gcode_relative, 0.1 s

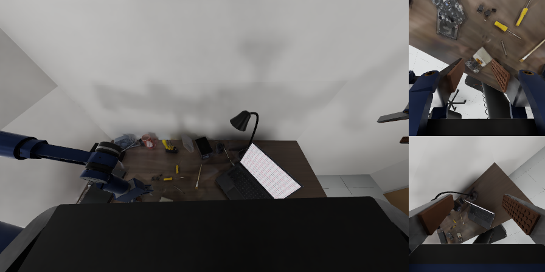R 253 -513 564, 54 12 -83, -54 -71 -45, 75. L 186 308 204, 9 0 -100, 51 -86 4, 46. Base. Camera 21 2 861, 62 2 -78, -2 -100 -4

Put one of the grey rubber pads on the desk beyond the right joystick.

T2 G91 G1 X-10.2 Y-12.4 Z-16.9 A0.2 B1.4 C-0.4 S47.2
